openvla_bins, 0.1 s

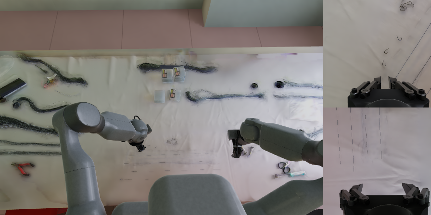R 371 217 1217, -1 42 91, -2 -91 42, 88. L -126 232 1287, -3 42 91, 55 76 -34, 18. Camera 1312, 2 -42 -91

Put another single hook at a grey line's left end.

128 128 128 128 128 128 255 130 128 131 128 128 128 51
